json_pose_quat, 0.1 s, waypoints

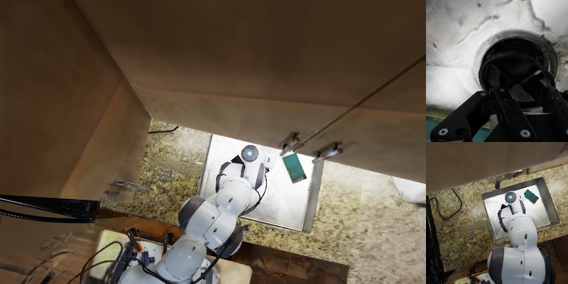R 592 -311 25, 8 -25 -97, 71 69 -12, 28. Camera 329 -133 1761, 17 4 -98, 22 -98 0
{"arm": {"position": [0.592, -0.311, 0.025], "rotation": [0.085, 0.378, 0.917, -0.100], "gripper": 0.028}}

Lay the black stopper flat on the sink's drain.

{"arm": {"position": [0.592, -0.318, 0.028], "rotation": [0.088, 0.373, 0.918, -0.103], "gripper": 0.000}}
